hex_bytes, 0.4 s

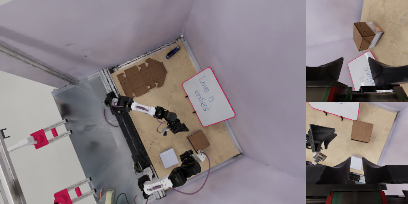R 239 1157 -244, 48 77 42, 66 0 -75, 39. L 232 1281 -81, 62 35 -70, -24 94 25, 89. Camera 1490, 0 100 9, 100 0 0

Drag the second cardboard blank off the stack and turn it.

8008008008008008008D988D90160E6F86785A20DB
